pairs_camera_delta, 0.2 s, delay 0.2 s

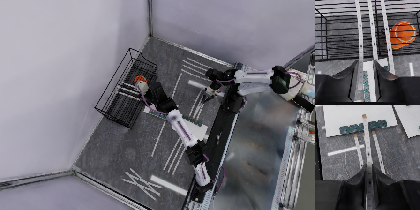R 302 -20 1124, -54 81 25, -80 -58 16, 8. L -89 -42 1000, -73 -20 66, 47 -84 27, 27. Camera 1142, 1 -31 -95

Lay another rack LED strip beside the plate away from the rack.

R: position x=+29 y=+19 z=+13 rotation rx=-2.5 ry=-1.6 rz=-6.8 grip=-8 | L: position x=-30 y=-4 z=-11 rotation rx=+0.6 ry=-3.2 rz=-1.7 grip=+1
